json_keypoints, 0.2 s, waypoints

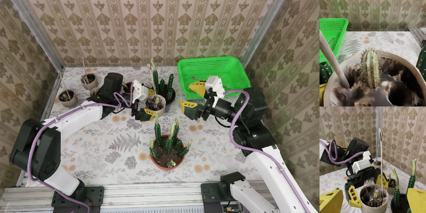R 248 -121 371, 53 85 -5, 85 -53 0, 69. L 310 -10 220, 0 -96 -27, -100 -1 3, 83. Camera -91 -12 840, 54 -3 -84, -3 -100 2
{"right": {"points": [184.9, -222.5, 377.7, 210.8, -97.4, 371.3, 286.0, -144.4, 371.2]}, "left": {"points": [310.4, 105.3, 252.2, 258.8, -10.7, 221.5, 361.9, -10.0, 218.6]}}

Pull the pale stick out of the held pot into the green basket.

{"right": {"points": [181.4, -223.5, 380.1, 206.4, -98.0, 374.5, 282.7, -145.1, 375.5]}, "left": {"points": [310.5, 106.1, 263.8, 263.2, -9.7, 234.3, 355.4, -10.9, 235.0]}}
